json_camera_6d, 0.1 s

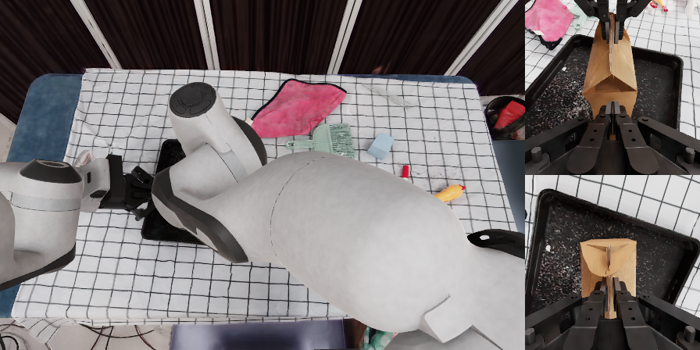R -101 12 777, 0 37 93, 20 91 -36, 6. L -228 47 782, 72 10 69, 22 91 -36, 1. Camera 853, 1 -38 -93
{"right": {"position": [-0.101, 0.012, 0.777], "rotation": [0.979, -0.189, 0.078, 0.205, 0.910, -0.362], "gripper": 0.006}, "left": {"position": [-0.228, 0.047, 0.782], "rotation": [0.657, -0.412, -0.632, 0.222, 0.906, -0.360], "gripper": 0.001}}

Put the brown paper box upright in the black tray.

{"right": {"position": [-0.100, 0.015, 0.781], "rotation": [0.979, -0.191, 0.075, 0.205, 0.907, -0.368], "gripper": 0.000}, "left": {"position": [-0.209, 0.046, 0.791], "rotation": [0.660, -0.417, -0.625, 0.224, 0.903, -0.366], "gripper": 0.000}}
